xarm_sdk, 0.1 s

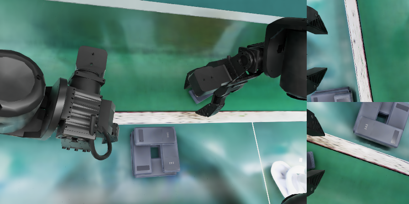R 372 -116 74, -3 9 -100, 95 32 0, 70. L 270 174 111, 0 0 -100, -18 -98 0, 69. Camera 145 195 702, 31 -28 -91, -8 -96 27
right.set_servo_cartesian([371.9, -116.0, 74.5, 179.9, -5.2, 108.8])
right.set_gripper_position(552)
left.set_servo_cartesian([269.7, 174.3, 110.5, 179.8, 0.0, -10.1])
left.set_gripper_position(545)

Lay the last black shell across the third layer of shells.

right.set_servo_cartesian([410.1, -169.1, 60.1, 180.2, -1.9, 114.8])
right.set_gripper_position(555)
left.set_gripper_position(548)
